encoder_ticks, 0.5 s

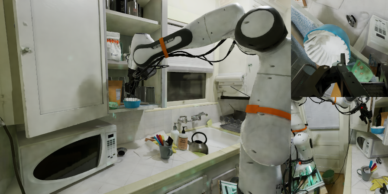R joints -11 -11 -3 -113 -15 128 -8, 584 -189 457, 35 -29 -89, 5 95 -29, 45. Camera 170 557 519, 39 -92 -9, -92 -39 0
1926,1927,2008,757,1883,3505,1954,45

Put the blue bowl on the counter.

1923,1938,2007,774,1893,3502,1937,45
